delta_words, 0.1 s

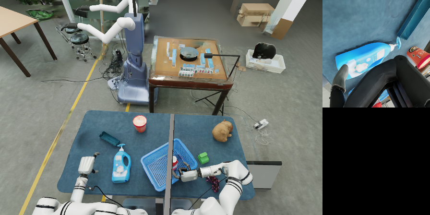R 144 1114 371, -48 52 71, -80 8 -60, 84, tips 0 73 141, -10 146 157, -15 76 85, -31 80 76, -49 80 72. L -392 1094 389, 38 82 42, 0 -45 89, 96, tips 7 64 141, 20 153 141, 24 82 98, 35 81 74, 51 81 66. Camera 1266, 2 79 62, 100 -3 0

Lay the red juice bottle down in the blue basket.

R left 11 down 13 away 15 tipaway 0 close 2t500500500i500500500
